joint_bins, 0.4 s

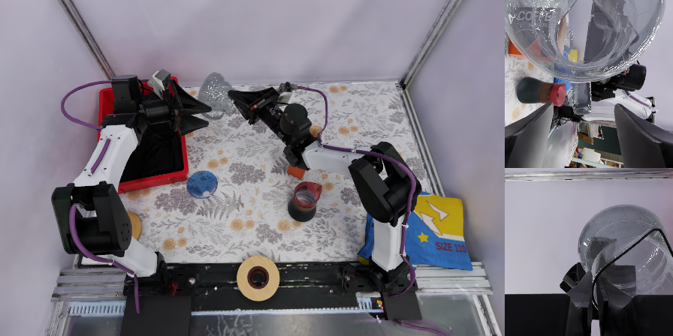R joints 36 115 71 55 -6 96, 437 82 302, 72 66 21, 10 20 -97, 6. L joints 3 94 74 -14 66 -53, 381 161 286, 39 -89 -24, -1 -27 96, 61. Camera -110 27 892, 48 1 -88, -1 -100 -2

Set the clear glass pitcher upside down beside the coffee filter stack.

128 128 128 129 128 128 0 122 130 125 140 122 120 176
